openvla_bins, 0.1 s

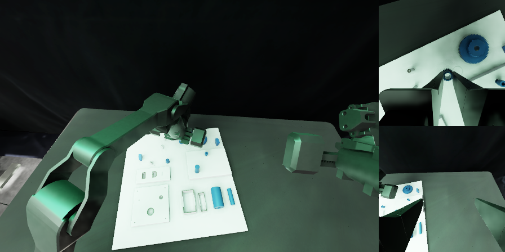R 255 38 321, 7 -17 98, 100 8 -6, 86. L -32 47 605, 11 37 92, 95 24 -21, 11. Camera 558, -1 -63 -78

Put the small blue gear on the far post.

128 128 128 128 128 128 254 113 125 133 128 128 128 8
